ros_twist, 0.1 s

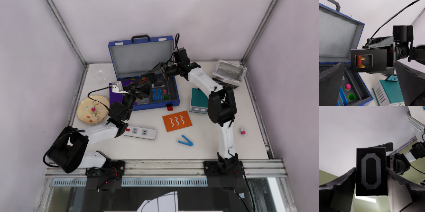R 394 63 261, -8 97 -25, -57 -25 -79, 46. L 349 103 277, 90 -30 31, -43 -73 53, 84. Camera -179 -3 962, 50 3 -86, 0 -100 -3

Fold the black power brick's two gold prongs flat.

right_twist: {linear: {x: 0.000, y: 0.000, z: 0.000}, angular: {x: 0.00, y: 0.00, z: 0.00}}
right_gripper: {position: 0.000}
left_twist: {linear: {x: 0.016, y: -0.030, z: -0.004}, angular: {x: 0.10, y: 0.05, z: 0.15}}
left_gripper: {position: 0.084}
